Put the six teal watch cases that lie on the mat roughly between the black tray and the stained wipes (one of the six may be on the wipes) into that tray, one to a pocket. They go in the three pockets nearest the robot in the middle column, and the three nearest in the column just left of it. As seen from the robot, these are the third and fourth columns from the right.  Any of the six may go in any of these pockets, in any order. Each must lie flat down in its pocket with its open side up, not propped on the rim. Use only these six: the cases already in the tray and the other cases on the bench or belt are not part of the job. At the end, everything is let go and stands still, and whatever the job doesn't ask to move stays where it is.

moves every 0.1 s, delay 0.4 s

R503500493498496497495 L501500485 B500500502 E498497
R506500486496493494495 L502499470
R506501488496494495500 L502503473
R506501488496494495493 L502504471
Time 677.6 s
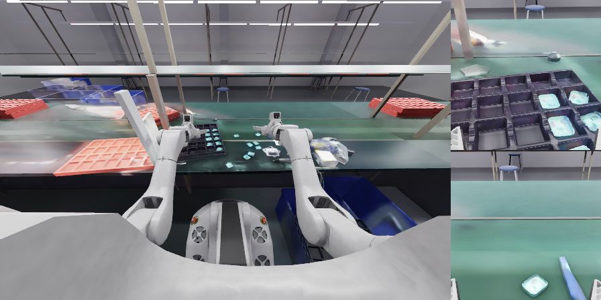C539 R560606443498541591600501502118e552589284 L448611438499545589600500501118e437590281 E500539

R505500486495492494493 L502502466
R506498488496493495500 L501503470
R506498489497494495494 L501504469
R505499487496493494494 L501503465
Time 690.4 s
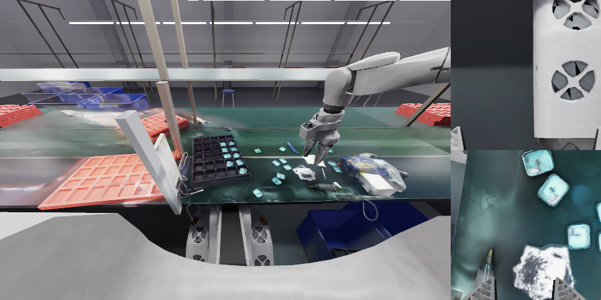C539 R601605358515599505475499597051e627505281 L434705265500593536600500498118e433561177 E500539

B519514500
B519514500
B518513500
B518513500
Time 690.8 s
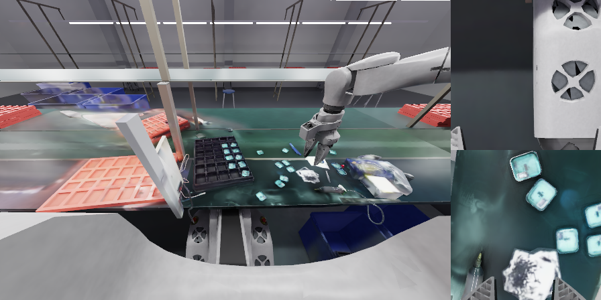C539 R598605359515599505475499597051e625506281 L431705265500593536600500499118e431562177 E500539

B518513500
B518514500
B519514500
B519514500
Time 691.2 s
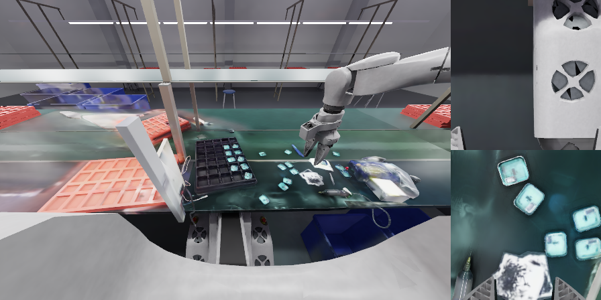C539 R599603359515599505474499597051e626504282 L432703263500593536600500500118e433560176 E500539

B519514500
B519514500
B515511500
B510508500
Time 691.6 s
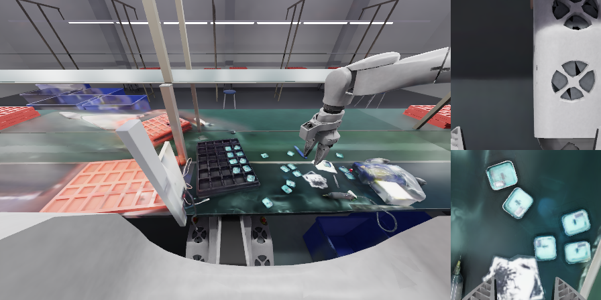C539 R603605360515599505475499597051e629505282 L435704266500593536600500498118e435561179 E500539

B507505500
B504503500
hold
hold
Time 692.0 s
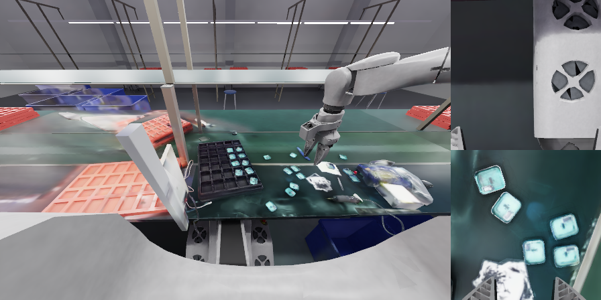C539 R598607361515599505475499597051e625507283 L431707267500593536600500499118e431563179 E500539

hold
R497505496
R494510493
R492516489499494500500
R491519487499488500500e501491494
R490518487500483500500e501488492
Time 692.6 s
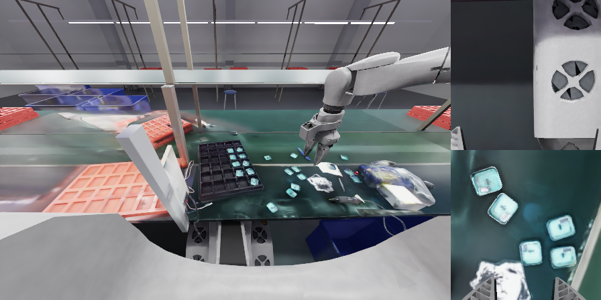C539 R601604358515599505475499597051e628504281 L434704264500593536600500499118e434560176 E500539

R489509495501480500500
R491509496501480500500
R492512493500480501500
R492513492500480501500
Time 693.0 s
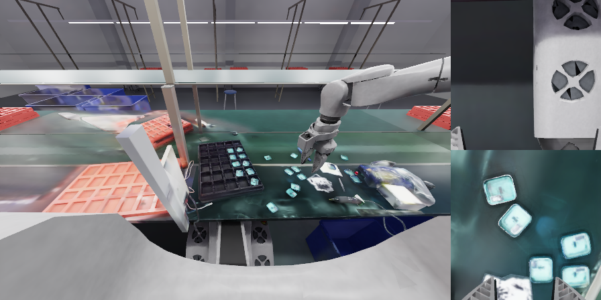C539 R598612353514599505465501594051e628504279 L434704264500593536600500499118e434560176 E500539

R493513492500481500500e502500493
R493513493500481500500e502501494
R493512495500480500500
R494514493500481501500
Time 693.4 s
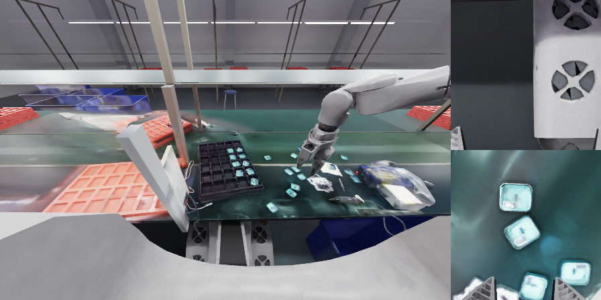C539 R595616350512599509440500580051e629503276 L434704264500593536600500499118e434560176 E500539

R496514493500484500500
R497510496500488500500
R498509496500491500500e502511497
R500509497499492500500e502514496
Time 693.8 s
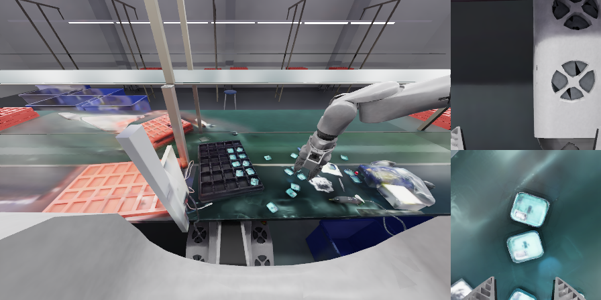C539 R592622348509599512421499561051e630504274 L434704264500593536600500499118e434560176 E500539

R499509497499494500500
R501509497500494500500
R500507499500494500500
R501508497499494500500
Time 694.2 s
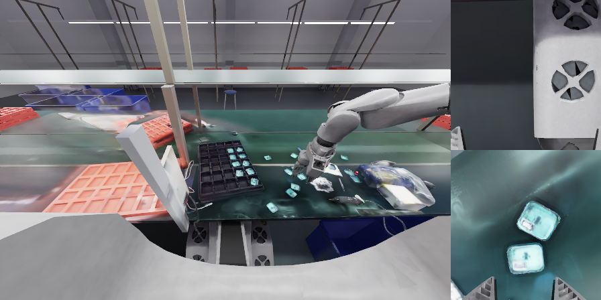C539 R590625346506599514412499547051e631506273 L434704264500593536600500499118e434560176 E500539

R502506499500495499500e501507499
R501503499e501507497
R500501498
hold
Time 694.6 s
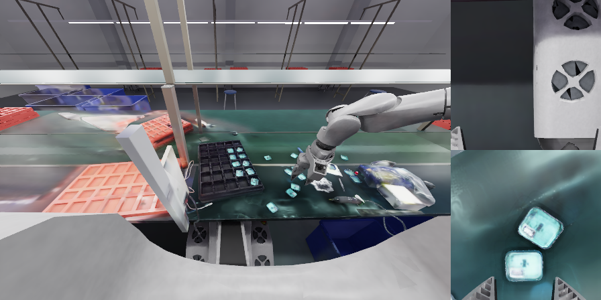C539 R590628346505599514408499540051e631509273 L434704264500593536600500499118e434560176 E500539

hold
hold
hold
hold
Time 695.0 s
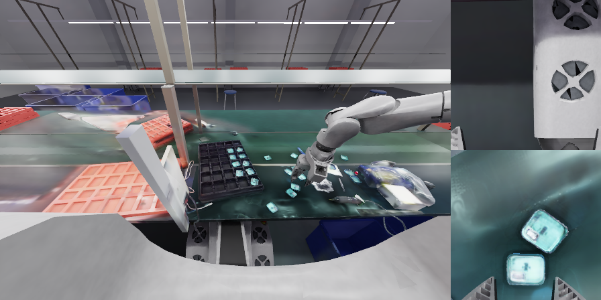C539 R590630345505599514407499538051e631510272 L434704264500593536600500499118e434560176 E500539

hold
R500508500
R499516501
R500519501
R502518501
R502513501
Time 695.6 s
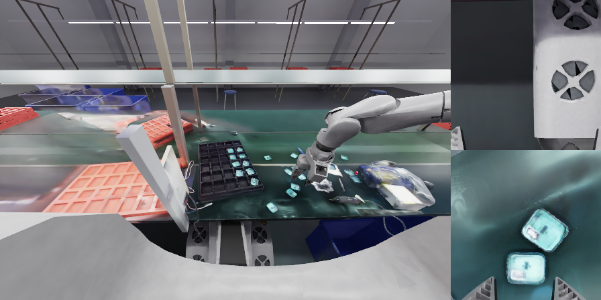C539 R590630345505599514407499537051e631511273 L434704264500593536600500499118e434560176 E500539

R502509501e500507500
R501505502e500507499
R502505499
R502503500
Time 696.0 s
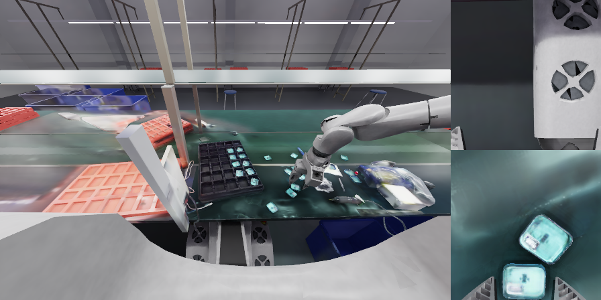C539 R589636345505599514407499536051e631512275 L434704264500593536600500499118e434560176 E500539

R502502502
R502501503
R502500503
R502499503501501500495
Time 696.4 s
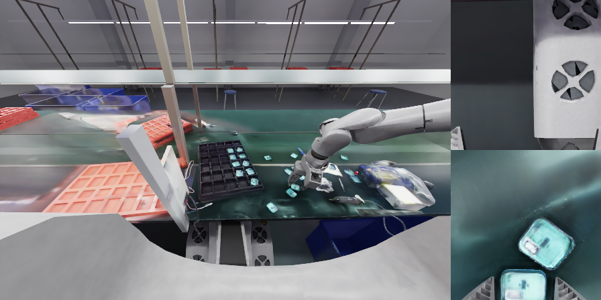C539 R589638345505599514407500536051e631514275 L434704264500593536600500499118e434560176 E500539

R501499503501501500495
R501500502500501500493
R501500501500501500493
R500500500500501501493
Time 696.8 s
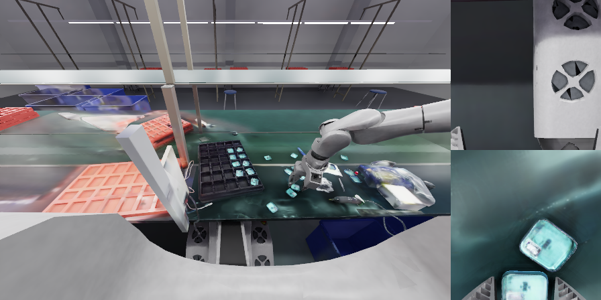C539 R589639345505599514407500536050e631514275 L434704264500593536600500499118e434560176 E500539

R499500499500500501493
R499500499500500500495
R500501498499500500495
R500493498500500500507
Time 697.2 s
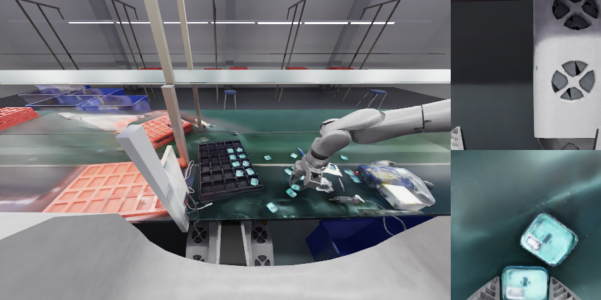C539 R590639346505599515407500537041e631514275 L434704264500593536600500499118e434560176 E500539

R499486499
R492477499500494500500
R487471499499489500500
R481471499500484500500
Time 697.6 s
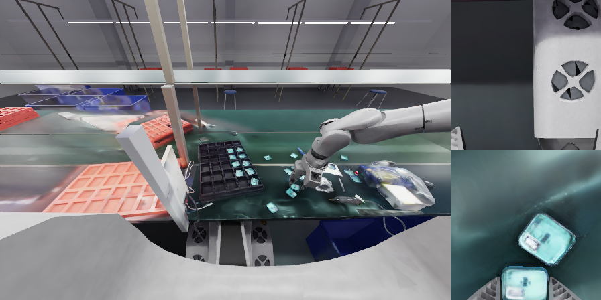C539 R590638346505599515407499538041e631513275 L434704264500593536600500499118e434560176 E500539

R477473501501481500500
R475477502501480500500
R474481501501481500500
R474485500500480500500
